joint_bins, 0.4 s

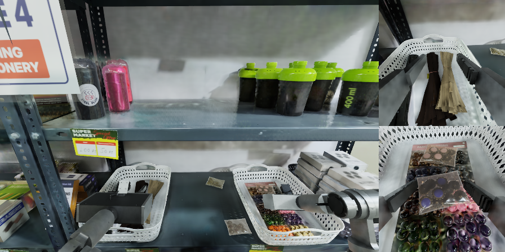R joints 135 -84 -91 -107 5 105 4, 624 -323 35, 73 -3 -68, -4 -100 0, 72. L joints -101 -109 154 -129 56 98 -27, 582 183 133, 93 -3 -36, -3 -100 0, 47. Torso joints 521. Base. Camera 129 0 516, 94 0 -33, 0 -100 -1

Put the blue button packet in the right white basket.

128 128 128 128 128 128 128 255 128 128 128 128 128 128 128 133 128 128 128 128
